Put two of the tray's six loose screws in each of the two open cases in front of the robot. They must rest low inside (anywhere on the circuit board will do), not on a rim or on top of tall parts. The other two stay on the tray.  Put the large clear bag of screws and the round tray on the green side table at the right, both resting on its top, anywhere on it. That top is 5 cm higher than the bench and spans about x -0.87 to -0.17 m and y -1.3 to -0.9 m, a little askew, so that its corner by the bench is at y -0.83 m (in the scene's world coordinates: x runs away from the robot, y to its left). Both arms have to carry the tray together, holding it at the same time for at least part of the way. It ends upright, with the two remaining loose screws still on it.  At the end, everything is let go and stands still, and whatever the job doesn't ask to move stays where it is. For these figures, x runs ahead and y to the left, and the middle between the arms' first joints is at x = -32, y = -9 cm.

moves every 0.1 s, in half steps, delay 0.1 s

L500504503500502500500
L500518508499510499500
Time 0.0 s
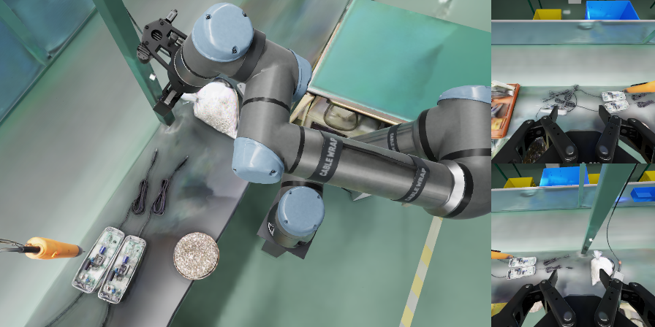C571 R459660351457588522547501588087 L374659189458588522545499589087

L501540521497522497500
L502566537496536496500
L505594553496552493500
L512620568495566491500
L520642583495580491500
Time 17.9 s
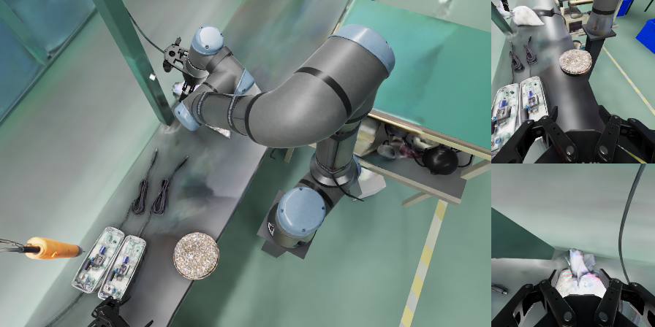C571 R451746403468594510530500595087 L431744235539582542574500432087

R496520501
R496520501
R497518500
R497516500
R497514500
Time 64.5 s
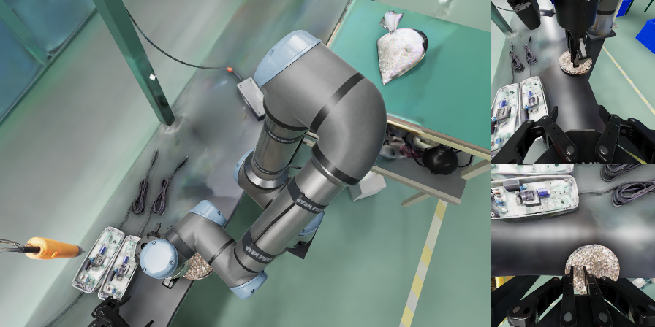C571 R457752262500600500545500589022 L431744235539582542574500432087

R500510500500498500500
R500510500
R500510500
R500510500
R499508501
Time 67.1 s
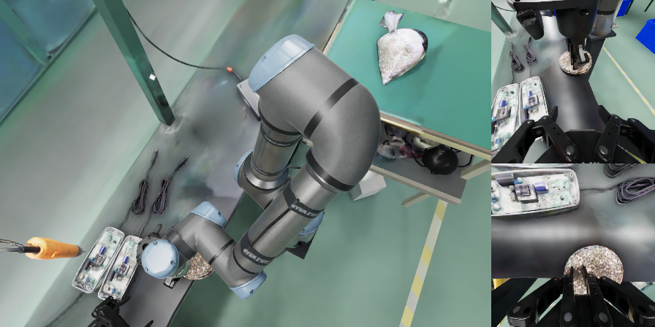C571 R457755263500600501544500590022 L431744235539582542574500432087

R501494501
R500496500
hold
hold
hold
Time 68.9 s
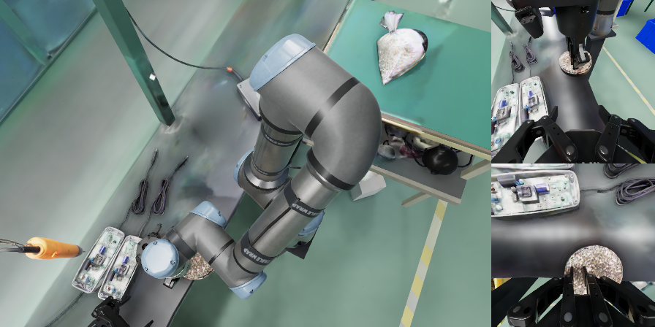C571 R456754262500600500544500590015 L431744235539582542574500432087

R501502501500500500492
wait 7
R487476504498496504496
R473454509495492510496
R438430522489482521496
R407410529483474532496
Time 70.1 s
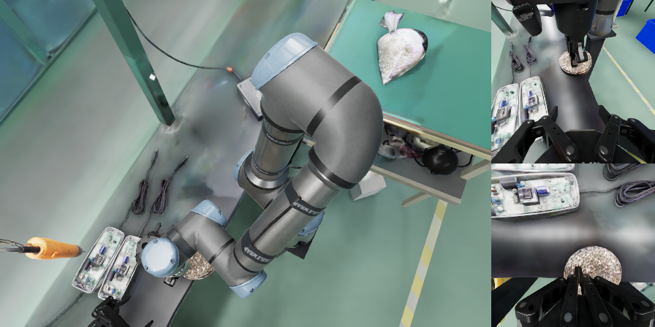C571 R455753263498600500543501590004 L431744235539582542574500432087

R394408536482470536496
R390408537482470539496
R417430528486476529496
R443452518492484521496
R466470510495490513496
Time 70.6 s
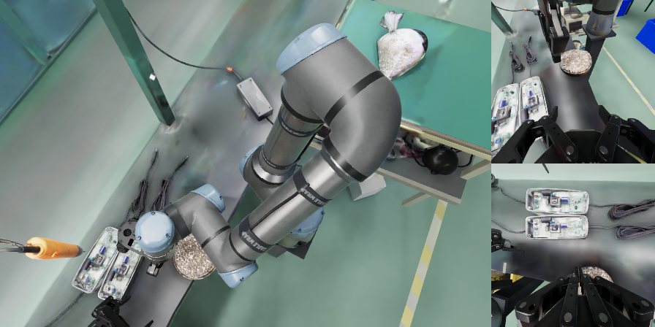C571 R443742268484598491530514594004 L431744235539582542574500432087

R481482504498496507496
R490490501
R494492500
R496494498
R499496499
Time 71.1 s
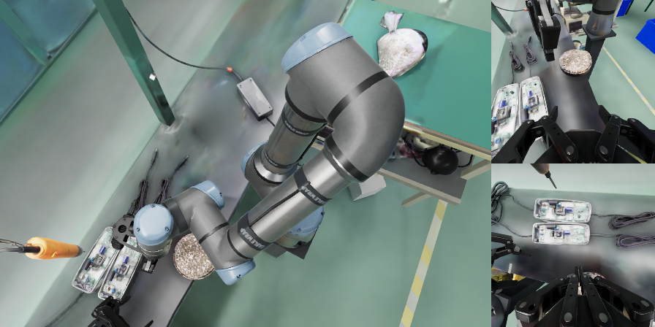C571 R439738269479597488526517595004 L431744235539582542574500432087

hold
hold
hold
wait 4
R490504504
R478508509499498501496
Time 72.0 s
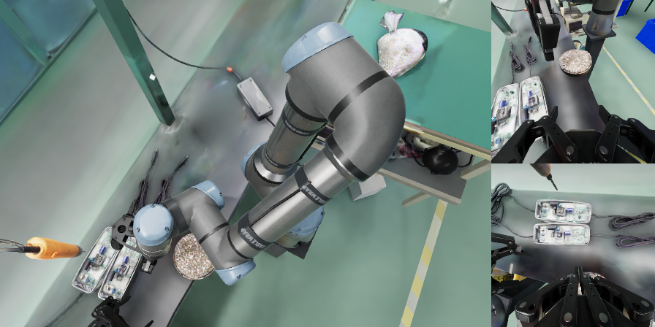C571 R438738269479597488526517595004 L431744235539582542574500432087

R467510512
R460510513
R456512514497498503496
R456512514
R454512515498496504496
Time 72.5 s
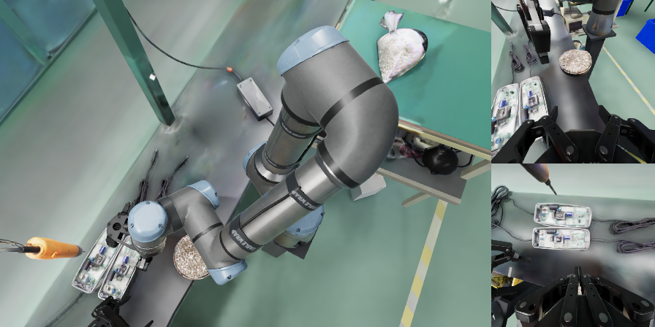C571 R434739270479597488525518595004 L431744235539582542574500432087

R453512514
R453512514
R453512514498496504496
R454512515
R454512515
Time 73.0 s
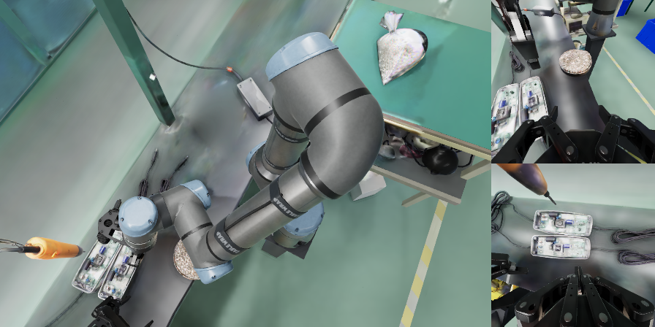C571 R428741272477596487523519595004 L431744235539582542574500432087

R454512515
R454512515497498503496
R453512517
R451512515498498504496
R451512515
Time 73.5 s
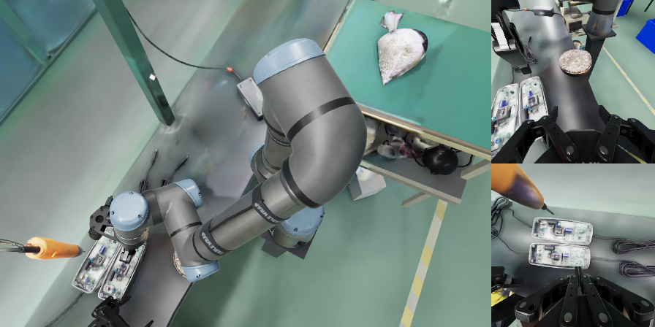C571 R421743275476596486522520596004 L431744235539582542574500432087

R453512514498496504496
R454512515
R454512515
R454512515498496504496
R454512515
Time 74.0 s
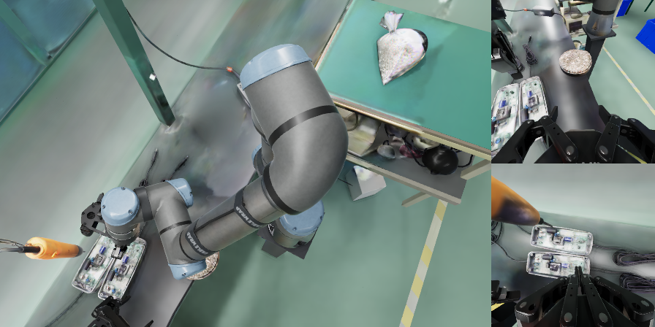C571 R414745277475596485520521596004 L431744235539582542574500432087

R453512517
R453512517
R453512517497498503496
R454512515
R454512515498498504496
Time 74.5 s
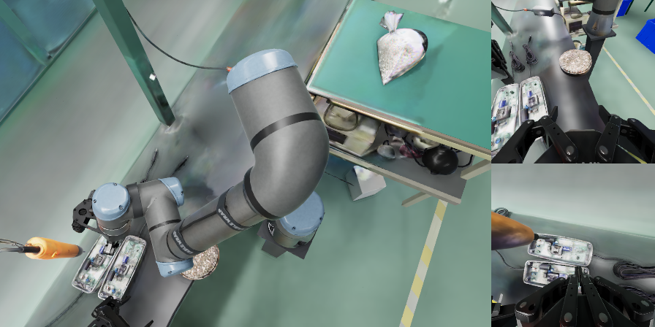C571 R407747279474595484519522596004 L431744235539582542574500432087

R454512515
R454512515498496504496
R454514515
R457518513
R461524511
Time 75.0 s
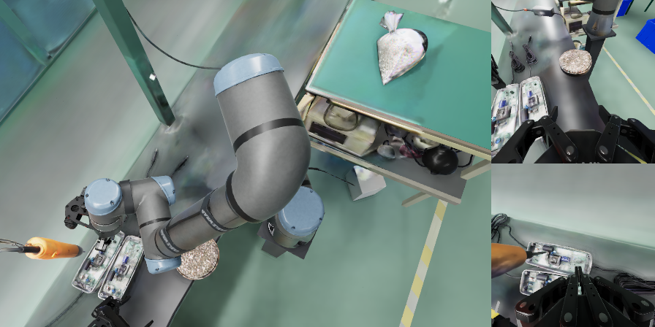C571 R401748281472594483517523596004 L431744235539582542574500432087

R471530508
R479534506
R487528504
R491520503
R496512501499500501514
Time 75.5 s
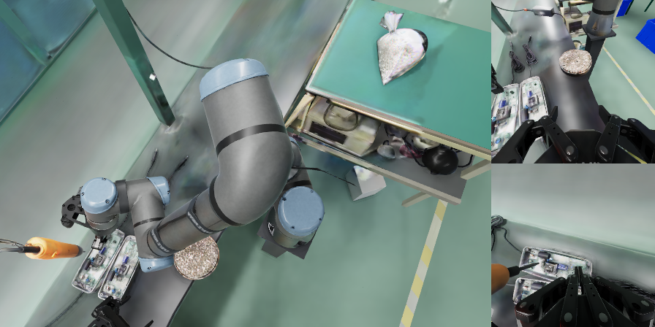C571 R397752282472594482517523596004 L431744235539582542574500432087

R496506501499500501507
R499504501499500501507
R499502501500500500507
hold
hold
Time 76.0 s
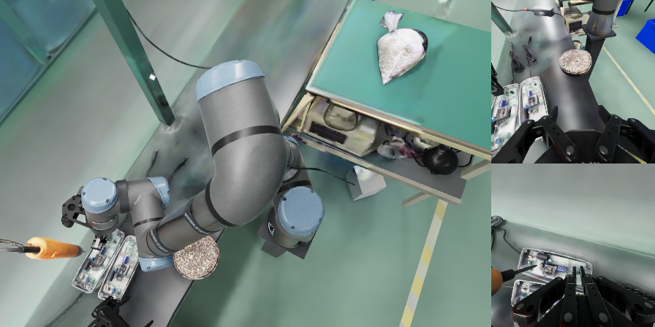C571 R396753282471594482516524596011 L431744235539582542574500432087

hold
hold
hold
hold
hold
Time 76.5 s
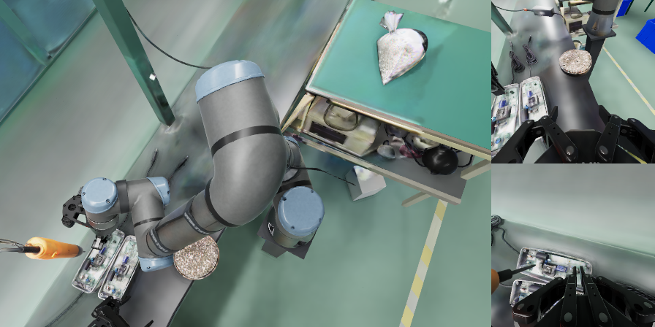C571 R396754283472594482517523596011 L431744235539582542574500432087

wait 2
R506472500
R511446503
R531428501504506493511
R550420497510512488511
R544438497510512488511
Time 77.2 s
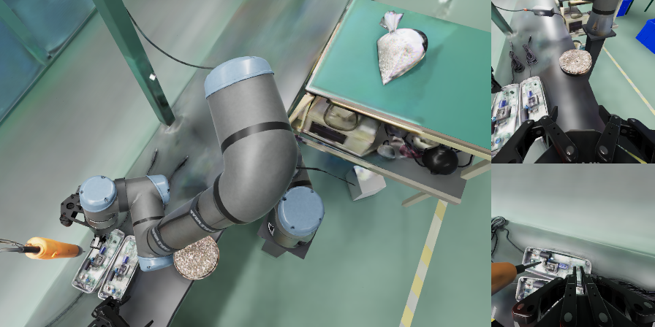C571 R398749283472595483517523596011 L431744235539582542574500432087

R535458497507510490511
R521476499504506493500
R511488500
R506494500
hold
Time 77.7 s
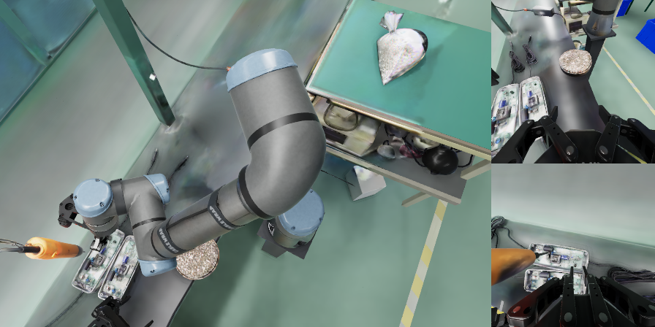C571 R403742282476596487523518596022 L431744235539582542574500432087

hold
hold
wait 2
R526502484502500496500
R594506454505498485500
R684514427511496471500
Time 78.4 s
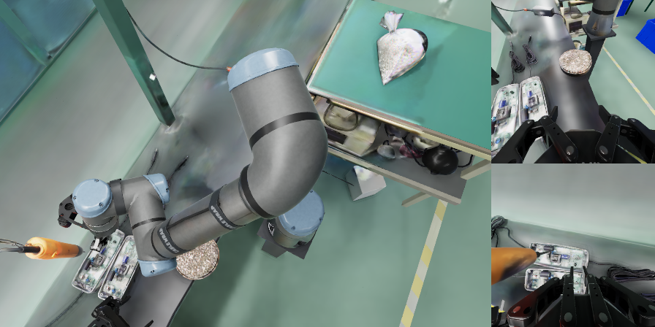C571 R403742282477596488523518596022 L431744235539582542574500432087

R763524421518494461500
R727520438518494467500
R736526460521494467500
R693524484519496474500
R640520495515496481500
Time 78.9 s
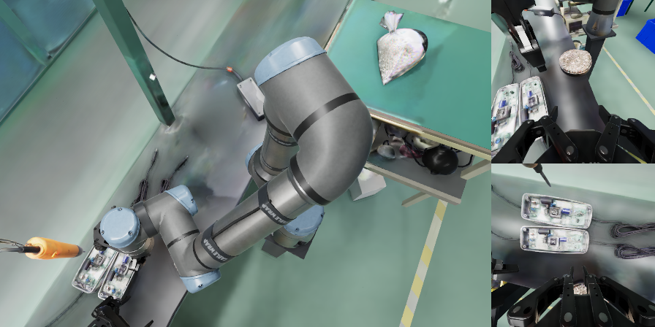C571 R434744271493600494523507597022 L431744235539582542574500432087

R591514500510498488500
R549510503507498493500
R524506502
R513504502
R507504502
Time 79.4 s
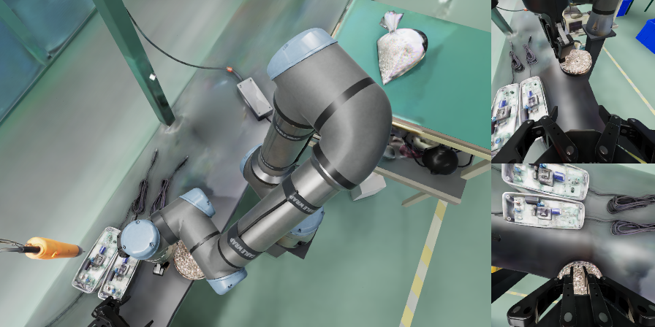C571 R448746271500600500521500598022 L431744235539582542574500432087

R504502502
hold
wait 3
R497510500
R497520500
R497530500
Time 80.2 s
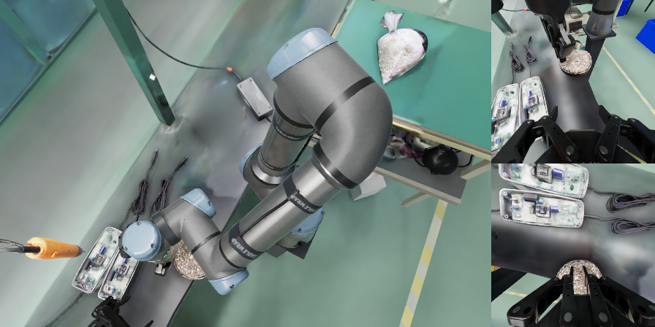C571 R449746271500600500521500598022 L431744235539582542574500432087

R499538501
R499542501
R499544501
R499536501
R500528500
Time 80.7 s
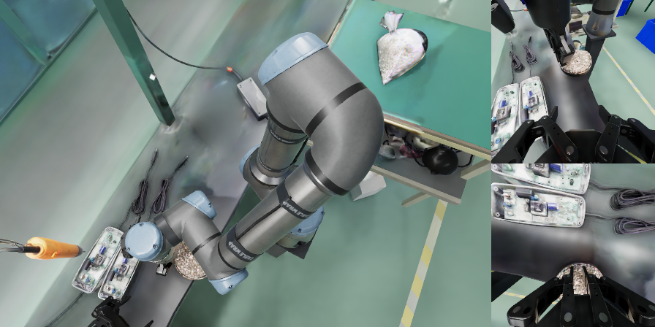C571 R449752271500600500521500598022 L431744235539582542574500432087

R500518500
R500510500
R500506500
hold
R500502500500500500478
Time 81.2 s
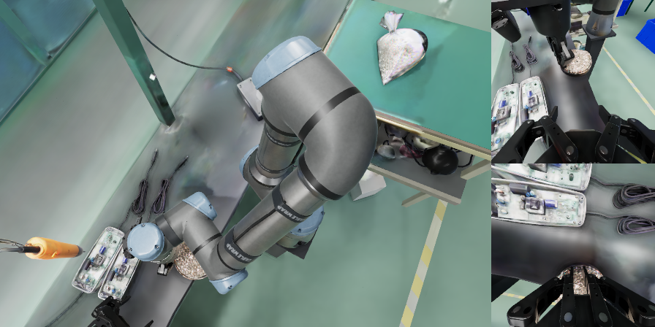C571 R449754271500600500521500598022 L431744235539582542574500432087

R500500500500500500478
R500500500500500500478
hold
R500500500500500500492
hold
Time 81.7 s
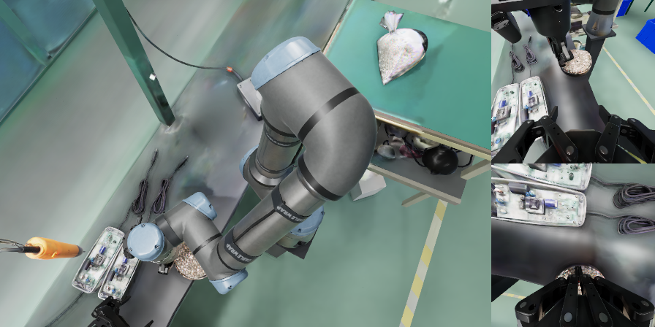C571 R449755271500600500521500598004 L431744235539582542574500432087

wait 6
R486478502496500504496
R473456506494500508496
R437430512487500521496
R405410518481500529496
R390406520478500535496
R383408522476500536496
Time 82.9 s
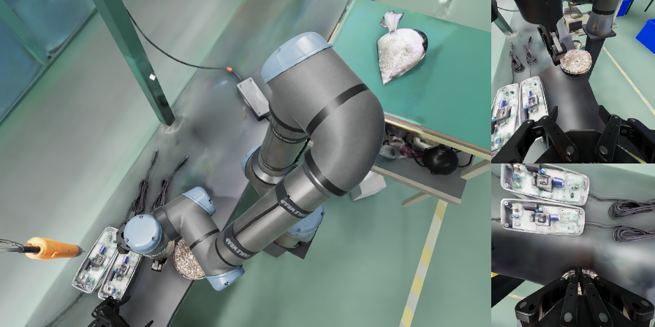C571 R444750272496600497521504598004 L431744235539582542574500432087

R412430517482500528496
R439452511488500519496
R464470506493500512496
R481484504496500507496
R490490501
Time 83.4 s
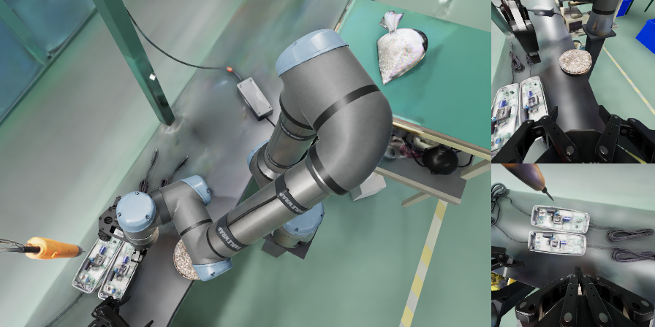C571 R431739275481597488520516597004 L431744235539582542574500432087

R494494500
R496494498
R499496499
hold
hold
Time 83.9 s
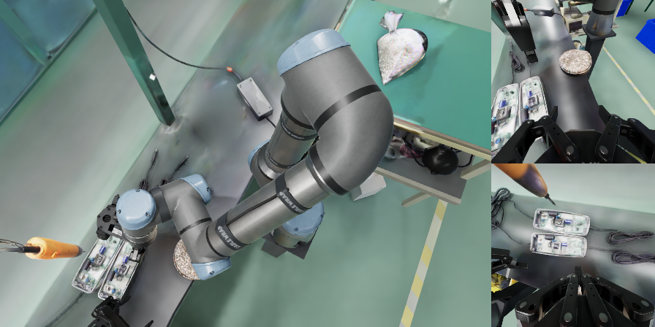C571 R430738275480597487520518596004 L431744235539582542574500432087

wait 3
R490506501
R479510504
R469514507500500503496
R460516510
R456516511498500504496
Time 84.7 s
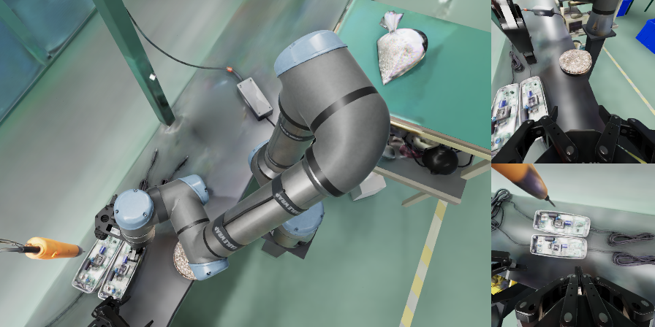C571 R428739275479597487520517596004 L431744235539582542574500432087

R454516510
R453518511498500504496
R453518511
R453518511497500503496
R453518511496500504496
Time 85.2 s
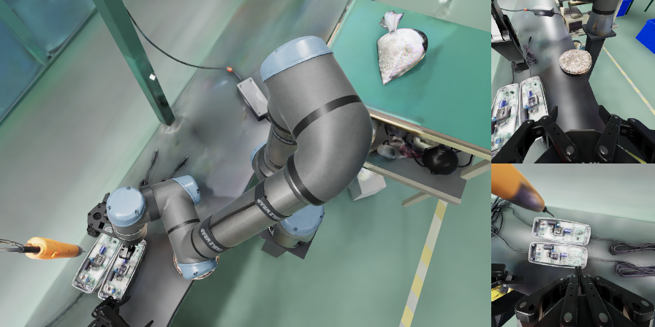C571 R421741277478596486519519596004 L431744235539582542574500432087

R453518511
R453518511
R453518511498500504496
R453518511
R453518511498500504496
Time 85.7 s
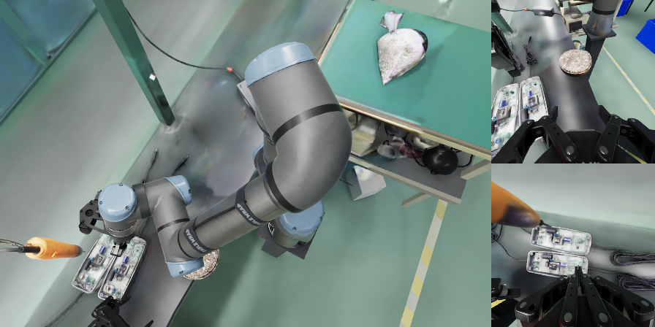C571 R414743278476596484519520596004 L431744235539582542574500432087

R453518511
R454518513497500506496
R454518513
R454518513
R453518511497500503496
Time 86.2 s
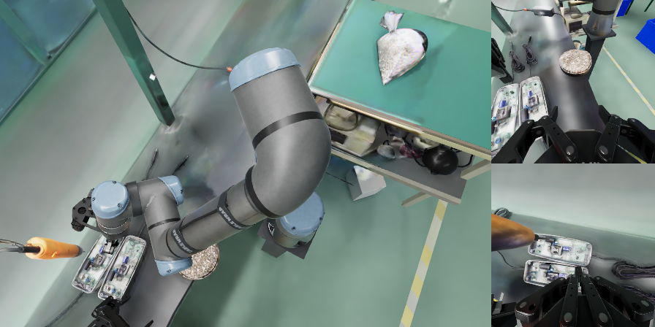C571 R407746280474595483518522596004 L431744235539582542574500432087

R453518511497500503496
R454518510
R464516509
R471520508498500504496
R476524506
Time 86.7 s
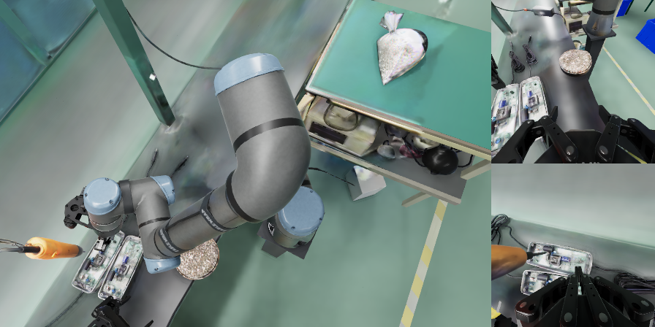C571 R401748281473595482518523596004 L431744235539582542574500432087

R480522505
R484524504
R489526502
R493526501
R496520501
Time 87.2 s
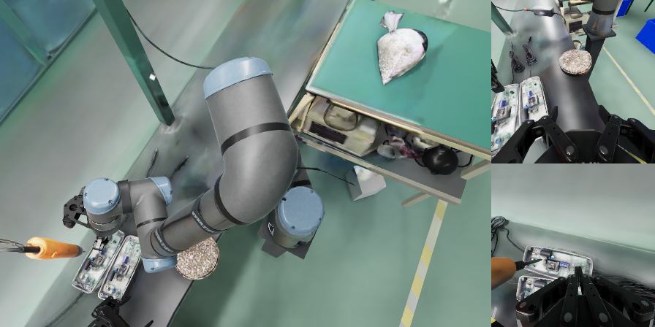C571 R398751282471594482518524595004 L431744235539582542574500432087

R499514501
R500510503500500500514
R500506503500500500507
R501506501500500500507
R501504501500500500507
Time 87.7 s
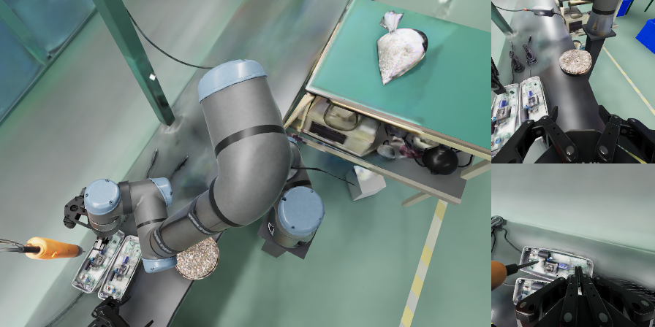C571 R398753282471594482518524595009 L431744235539582542574500432087

hold
hold
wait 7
R501484501
R503470503
R504456504500500500511
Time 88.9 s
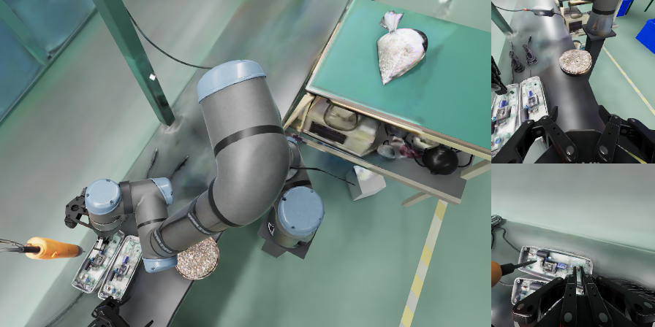C571 R398753282471594482518524595011 L431744235539582542574500432087

R504444504500500500511
R504454504500500500511
R503466503500500500511
R501480501
R500490500
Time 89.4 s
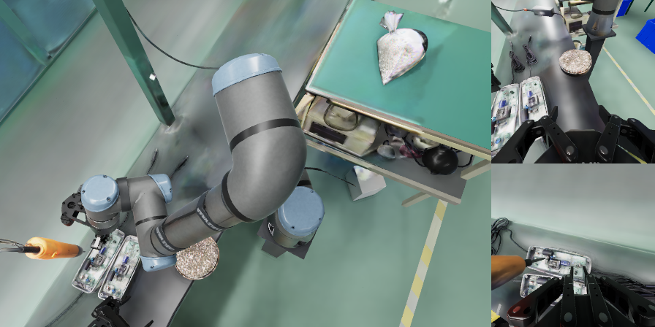C571 R399748282471594482518524595022 L431744235539582542574500432087

R500494500
R497496500
hold
hold
hold
